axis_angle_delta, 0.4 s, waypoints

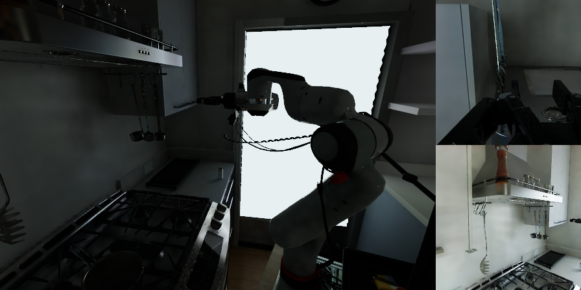R 520 -155 604, 95 31 0, -31 95 -1, 43. Camera -59 660 694, 49 -82 -30, -86 -51 0

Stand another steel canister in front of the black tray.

position: -2.3 9.9 11.8; rotation: 0.09 0.00 -1.00 4.8; gripper: 4.3
